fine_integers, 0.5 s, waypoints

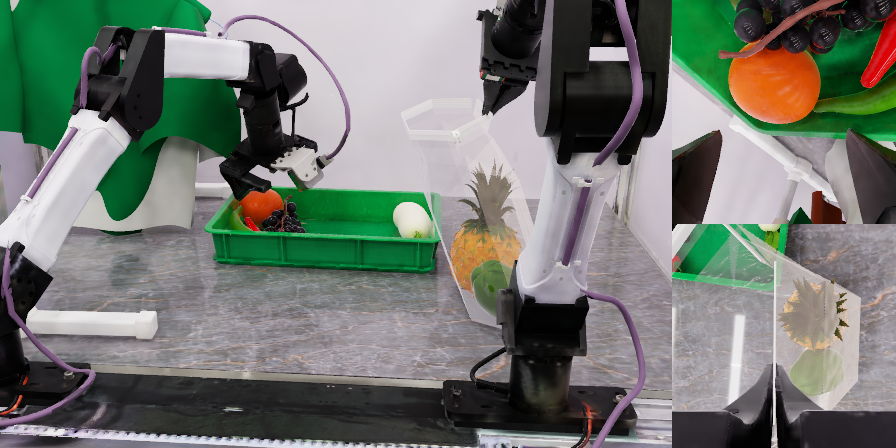R 278 -262 286, 68 20 -70, 10 -98 -18, 1. L 522 93 99, 37 -4 -93, -77 54 -34, 84. Camera -733 -149 489, 93 8 -35, 9 -100 0
27802,-26157,28603,-27238,-415,-10979,140,52158,9337,9856,-13312,24711,-3121,8355

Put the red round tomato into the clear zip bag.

27806,-26157,28606,-27242,-414,-10970,0,54515,8717,5346,-14838,23514,-3815,8420
